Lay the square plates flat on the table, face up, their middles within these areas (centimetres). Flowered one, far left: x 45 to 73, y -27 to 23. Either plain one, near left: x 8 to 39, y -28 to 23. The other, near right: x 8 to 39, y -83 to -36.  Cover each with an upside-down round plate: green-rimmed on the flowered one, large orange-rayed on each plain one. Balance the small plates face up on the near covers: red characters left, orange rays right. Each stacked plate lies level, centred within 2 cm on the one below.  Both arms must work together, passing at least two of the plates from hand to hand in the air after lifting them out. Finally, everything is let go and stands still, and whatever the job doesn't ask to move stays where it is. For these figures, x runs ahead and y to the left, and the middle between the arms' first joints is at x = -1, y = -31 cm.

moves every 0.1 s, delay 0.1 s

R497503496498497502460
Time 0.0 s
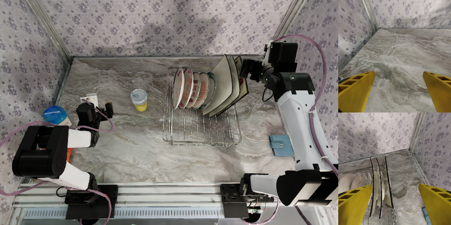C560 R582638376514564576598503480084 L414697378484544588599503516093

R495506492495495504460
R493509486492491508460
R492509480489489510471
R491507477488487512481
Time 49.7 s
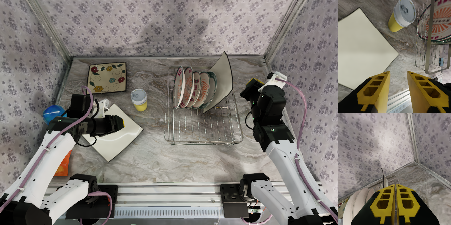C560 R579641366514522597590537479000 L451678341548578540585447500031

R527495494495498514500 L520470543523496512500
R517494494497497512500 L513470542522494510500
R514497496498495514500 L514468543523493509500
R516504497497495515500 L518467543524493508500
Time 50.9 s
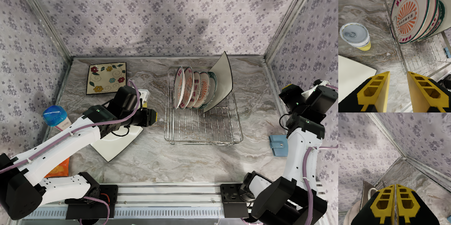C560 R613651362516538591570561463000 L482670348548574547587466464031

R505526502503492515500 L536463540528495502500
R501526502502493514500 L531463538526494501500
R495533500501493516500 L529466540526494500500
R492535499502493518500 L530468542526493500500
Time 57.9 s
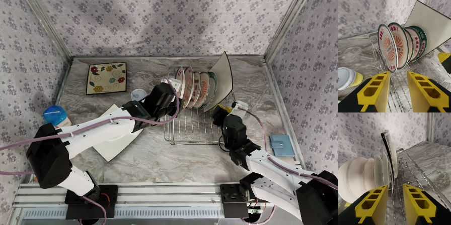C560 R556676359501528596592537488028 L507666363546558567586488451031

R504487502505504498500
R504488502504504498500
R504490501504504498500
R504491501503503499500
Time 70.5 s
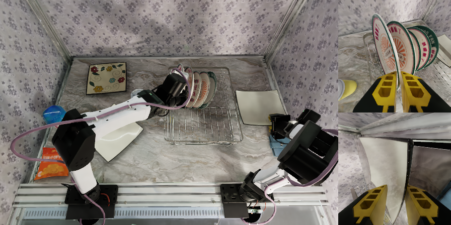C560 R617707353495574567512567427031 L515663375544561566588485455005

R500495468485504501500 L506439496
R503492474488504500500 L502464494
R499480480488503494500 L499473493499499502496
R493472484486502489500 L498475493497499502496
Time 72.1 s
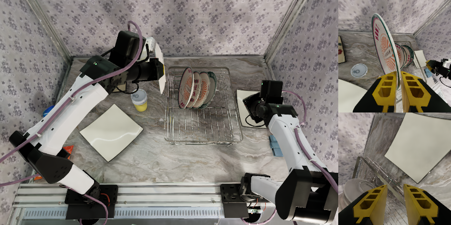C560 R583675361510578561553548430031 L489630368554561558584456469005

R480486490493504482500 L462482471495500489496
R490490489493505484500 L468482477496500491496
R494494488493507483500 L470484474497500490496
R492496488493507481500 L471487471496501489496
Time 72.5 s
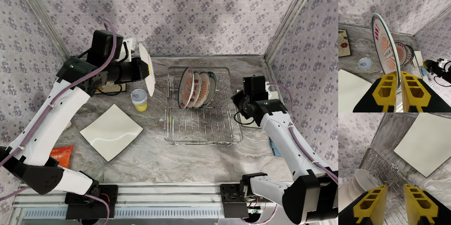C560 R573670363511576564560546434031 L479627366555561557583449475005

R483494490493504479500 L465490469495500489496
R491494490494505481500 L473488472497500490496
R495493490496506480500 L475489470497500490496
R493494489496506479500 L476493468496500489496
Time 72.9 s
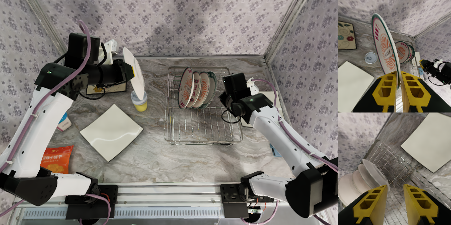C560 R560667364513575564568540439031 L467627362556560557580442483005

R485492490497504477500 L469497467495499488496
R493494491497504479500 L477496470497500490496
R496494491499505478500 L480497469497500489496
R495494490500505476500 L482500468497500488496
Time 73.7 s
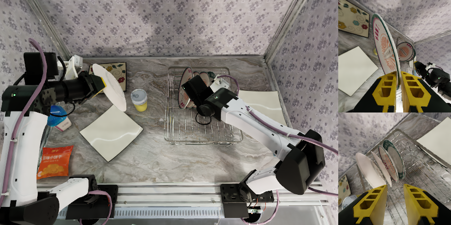C560 R536665364518571568581528449031 L446630352556558560570429504005

R486494492505501473500 L488512473498501486496
R491494493504502476500 L492508476500502488496
R493495495505502475500 L496510479501503487496
R493496496506502474500 L497514480502504485496
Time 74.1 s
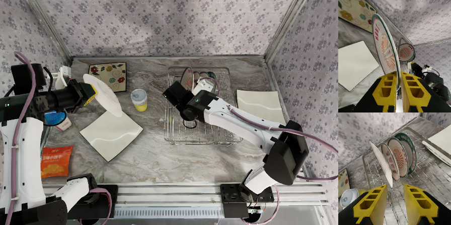C560 R524665363520567571587521455031 L438636349556555562561422514004

R489497497507501474500 L495516482502503483496
R494502499506501474500 L494520486503502481496
R505503504506503475500 L496521489505503480496
R514500506506504477500 L500515491507505482496
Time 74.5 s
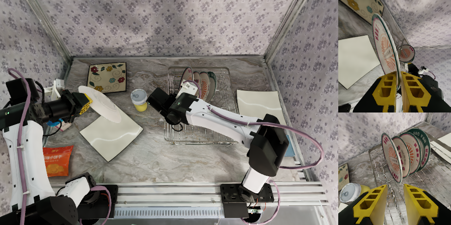C560 R513669364524563574590513459031 L430649346560550563545414525004

R518496504505504479500 L503511494510505483497
R520492501505504482500 L506508496511506484496
R520490500504504483500 L506511497510506484496
R520491499504504483500 L506507497509506486496
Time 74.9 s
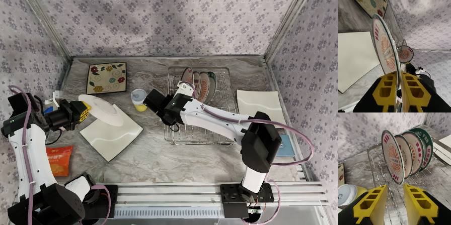C560 R513670364526562574590511459031 L428655346563542565535410525004

R520491499504504483500 L507504497508506488496
R520492499504503483500 L509501496508505490496
R520493498503503484500 L511500495507505490496
R518493497502503485500 L511500494506505490496
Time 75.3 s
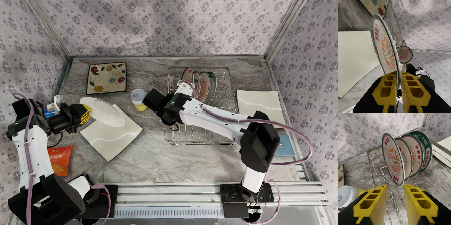C560 R514669365530559575590508458031 L427660347566538565531408523004

R516494497502502487500 L510499494505504490496
R513495497502502490500 L510500494504504489497
R510497497501501493500 L510501493503504489497
R507498498500501496500 L510499493503504490496
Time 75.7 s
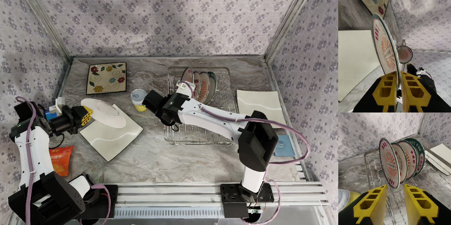C560 R517667365535556575590501457031 L426662347567537565529407523004

R504500498 L510495493504504491496
R502501499 L511493493504504491496
L511492493505504491496
L511493493504504492496
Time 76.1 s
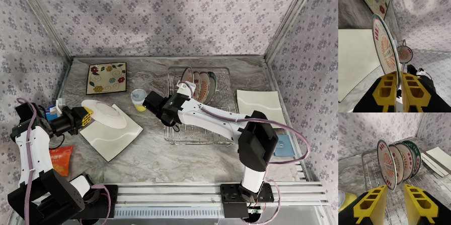C560 R518667364537555575590499456031 L426663347567536565528407523004

L511493493504504492497
L510492494504504493496
L509491495504504494497
L507492496503503495496
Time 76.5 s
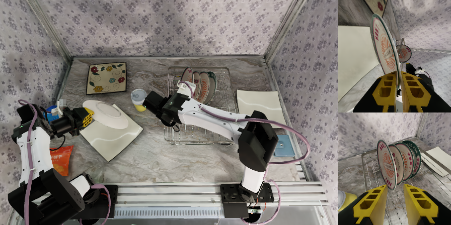C560 R518667364537555575590499456031 L428662346570532564524405521004

L505494496502502497496
L503497497
L502499497
L501500498
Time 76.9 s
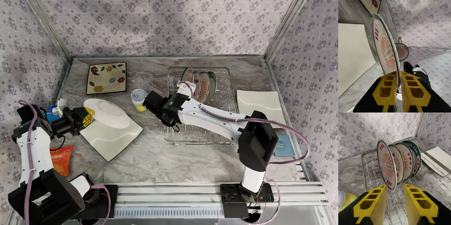C560 R518667364537555575590499456031 L429661346572528564522404518004

hold
hold
hold
hold
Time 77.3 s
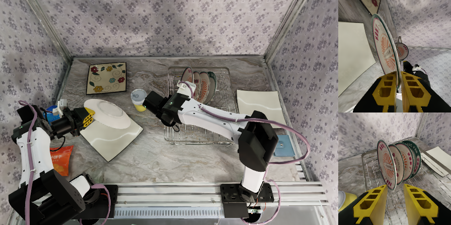C560 R518667364537555575590499456031 L429661345572528564521404519004

R500505505500499500500 L504510505499505500496
R501509510501498500500 L509518509499510499497
R504513516 L508525509498509498496
R506513522 L505527507499506499496
R507509523 L502522504502503501497
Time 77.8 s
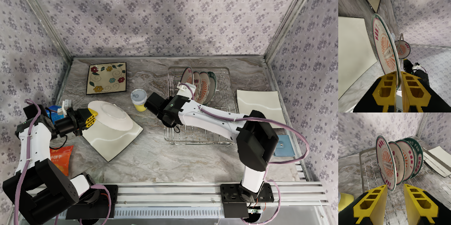C560 R520672367538555575590497457031 L431667346576529558520404522004

R505507521 L501518505503502501496
R502505515501498501500 L500515506502502501496
R501503512 L500513506
R499501509 L501510505
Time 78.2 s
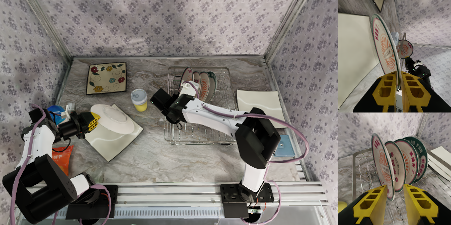C560 R522674371538554575590498456031 L431672346576529558521404521004

R499500506 L501509504
R499499504 L502506504
R499499504 L502505504
R499499504499499500484 L502504504500501499514
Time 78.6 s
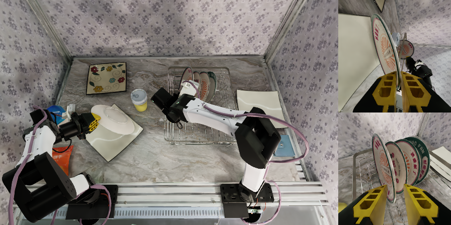C560 R522675372537554575590498457028 L431673346576529558521404519005

R498499504499500500484 L501504503500501499509
R498498504500500500476 L497511496494502505506
R497498503500500500485 L493519489487502511500
R497498503 L485527487482501517509
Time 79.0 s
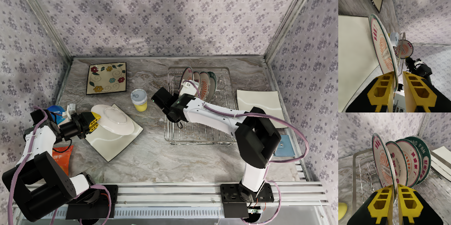C560 R522675372537555575590498457005 L431674346577532556524405520015

R498498503 L480533485480500521509
R498493501499500498500 L478540486478498523523
R499488499499500495496 L478544487477498524518
R498482499499500494496 L481546491477498525527
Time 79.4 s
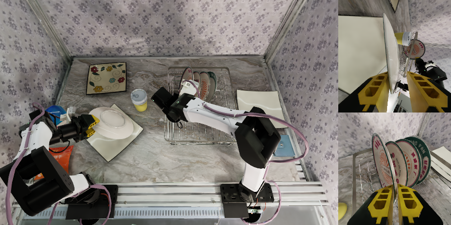C560 R522675372538555575590497457005 L426682343569550552539413532038

R497476499500500494496 L483548493477497524518
R502469500501500495496 L487547496479497522525
R507464500502500496496 L489547498481497519516
R514457500502500497496 L491542497483497516517
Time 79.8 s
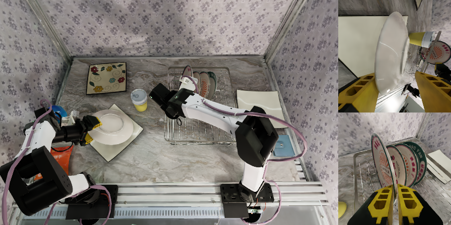C560 R522670372539556573590492458005 L425692341559569541553428544071

R520449499503500497496 L491537497486497514509
R519451499504500499496 L490527497490497511505
R519442498505501500496 L490519496492497508500
R519437497505502500496 L490513495494498506500
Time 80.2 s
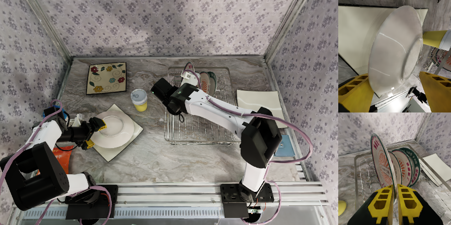C560 R525663372540557572591488460005 L425699340554576536558435549079

R515447497505502500496 L491511495494498505500
R512445498506501500496 L490511493494498505500
R510443498505500500496 L489511491494499505500
R508448499505500500496 L488511491494499505500
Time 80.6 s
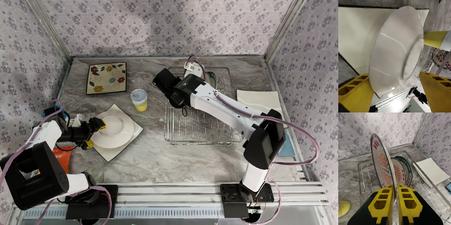C560 R526652372539557572591488460005 L424699340554576536558435549079

R506446503508496500496 L488511490494500505500
R505450505508492497496 L489511488494500505500
R503443508509489497496 L489511486493500504500
R501443508511491501496 L490510487493500504500
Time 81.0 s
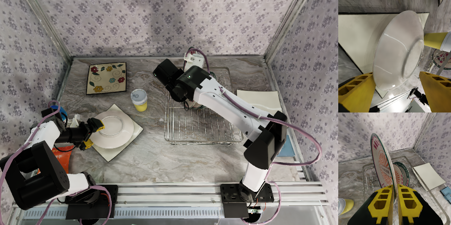C560 R526644374537556574593483467005 L422699340553576538559435548079

R505433510514490502496 L491509485492500504500
R510431511515489501496 L491509484492500503500
R514426513515487500496 L490508483491500503500
R512434511515490501496 L491507485492500503500
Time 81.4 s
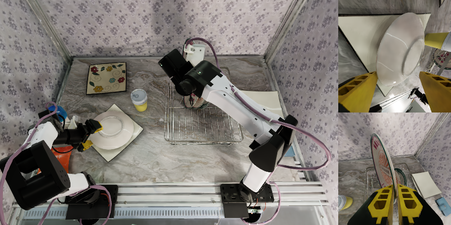C560 R528633377530552580595479478005 L420699338552576538559436549079

R517438511514489499496 L494501487492501505500
R522441512514488496496 L495494489493501508500
R526444513514488496496 L494490491494501510500
R534451511513489493496 L499483498497504514500
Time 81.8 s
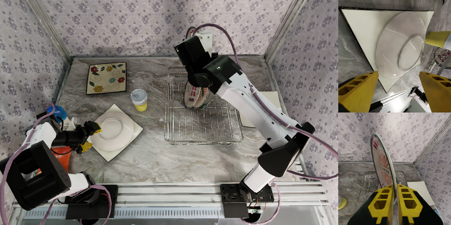C560 R535623380526547584595472487005 L420698336552578536560437549079

R535459510512488490496 L506481504499506515500
R529465509512488491496 L508484506498505514500
R527470507512488491496 L511484509499504514500
R526471506513488491496 L515484513500503515500
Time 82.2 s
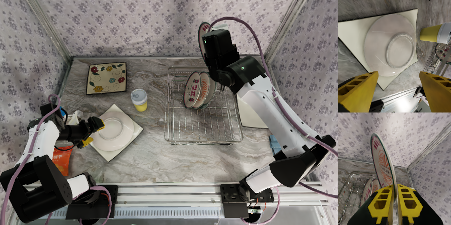C560 R550622383525545586590456497005 L427691339548581535572441537079

R527471505513488491496 L518483516502504516500
R528471504514488490496 L519482519504503516460
R527471504515488490496 L518482522506501516460
R526472502515488490496 L519481526508501516466
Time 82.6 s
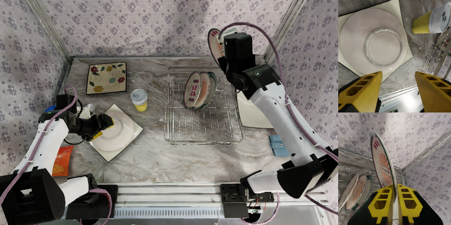C560 R560625383525544586583444504005 L438687341546583530580446527041

R514468503516490494496 L509484523508498513488
R514469502516489493496 L509484525510497513494
R516471501517489492496 L514484526510498513500
R523475499517488490496 L522481528512500514500
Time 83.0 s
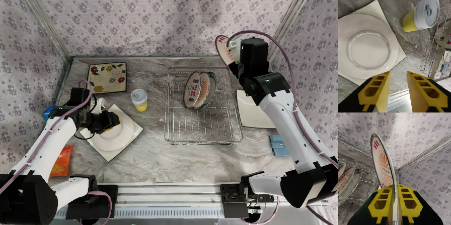C560 R569629382523543587575435512005 L446683344543585531585451517029

R517470500517491493496 L514484527511498511500
R513468501518490491496 L513487528511496511500
R513468501519489490496 L517488528511496512500
R518473498518488487496 L526484530513499513500
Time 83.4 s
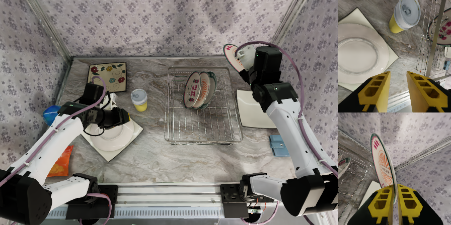C560 R577634381523542588567428517005 L456679346541585533589455507029

R515469499518491490496 L518485528512497510500
R513467500519490489496 L517485529514496510500
R512468500520488487496 L520485529515496511500
R517473498520487485496 L530483531516497511500
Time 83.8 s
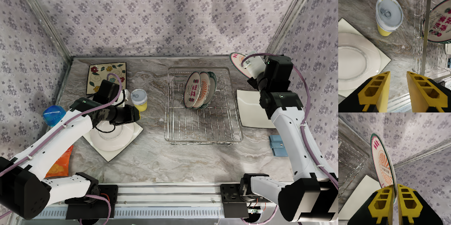C560 R586640379523541588558421521005 L466677348538585536592460496029

R512468499519490488496 L521484529514496509500
R509466500520489486496 L520484530515495509500
R508465500521488484496 L523484529516495509500
R513471497521487482496 L532483530518496510500
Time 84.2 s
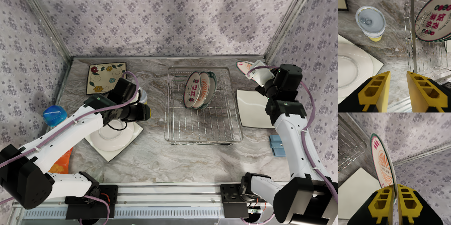C560 R595646376523538589546415525005 L478674351536584540593467485029

R510467498520490485496 L524485526516496508500
R507466499520488484496 L523484527517495507500
R505465500520487481496 L526483528518495508500
R509471498520486479496 L535481529520496509500
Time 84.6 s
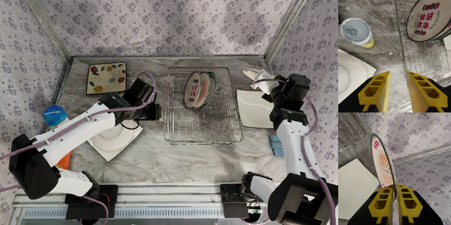C560 R601651374522536591537411526005 L486672352534583544594473478029

R506468498519489482496 L528484526517496507500
R503470499519487481496 L526485526518495506500
R501472500519486480496 L527484526519496507500
R505480498518485478496 L537483527521497508500
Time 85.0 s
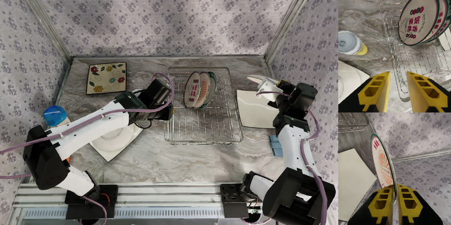C560 R606655371521532593524407526005 L497670354532581549594480471029

R502478499516488482496 L530485524518497506500
R497482502515487483496 L529486524518497506500
R493485503515486483496 L530486526519497507500
R494493501514485483496 L539486527521498508500
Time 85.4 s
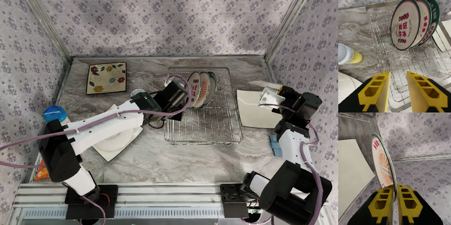C560 R609661368517528594513404526005 L508669356532578554593487464029

R495490501513488486496 L531488523519498506500
R492486502513488488496 L526493522518497506500
R489481504514489489496 L521493526518496506500
R489482503513490490496 L524492528518495505500
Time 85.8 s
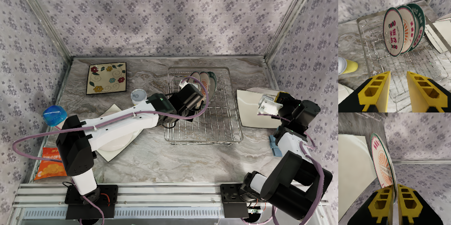C560 R610668367513528595506404528005 L518670357532574559590495458029

R490485502511491491496 L522494527517495504500
R491483502511492492496 L517493522515495504500
R493479503511493493496 L512493521514495503500
R494477504511494494496 L509493522513494502500
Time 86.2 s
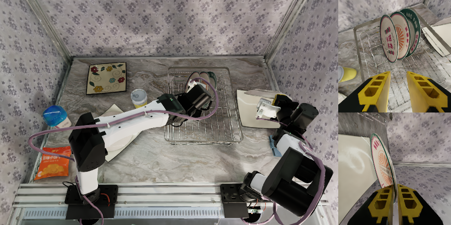C560 R609671366510529595504404528005 L524671360531572562589500455029

R495476504511495494496 L508495522512494502500
R495476504511495495496 L508497522511493502500
R495476504511495495496 L508497522511493502500
R495477503511496495496 L507497522511493502500
